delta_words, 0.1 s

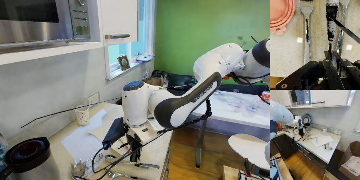R 8 504 479, 3 100 4, 21 -5 98, 11. Camera 556, 0 36 93, 100 0 0

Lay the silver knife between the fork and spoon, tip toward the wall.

R left 12 down 18 near 3 tipnear 2 ccw 1 tipleft 2 close 11
